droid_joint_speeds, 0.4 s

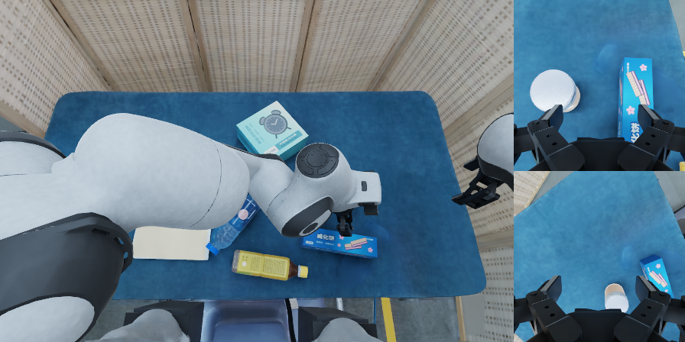R joints -15 -21 -13 -142 -5 122 50, 375 -451 278, 0 0 -100, -87 49 0, 85. L joints 7 26 -57 -135 7 168 -3, 335 -241 135, -3 -45 -89, -100 5 1, 85. Camera 154 5 838, 37 0 -93, 5 -100 2

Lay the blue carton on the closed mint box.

[0.00, 0.00, 0.00, 0.00, 0.00, 0.00, 0.00, 0.00, -0.54, -0.11, 0.33, 0.17, 0.28, -0.55, -0.42, 0.00]
